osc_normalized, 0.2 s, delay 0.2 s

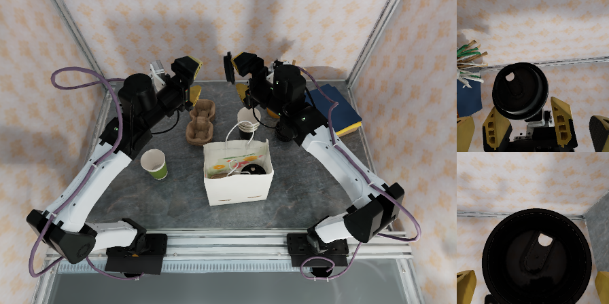R 376 -31 426, 74 66 -13, -4 -14 -99, 86. L 341 65 456, 78 -63 -7, -2 -14 99, 82. Camera -176 -15 970, 49 1 -87, 0 -100 -1

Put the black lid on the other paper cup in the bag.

[0.001, 0.033, 0.011, 0.023, 0.007, -0.007, -0.77, 0.020, -0.006, 0.001, -0.026, 0.014, 0.007, -0.78]
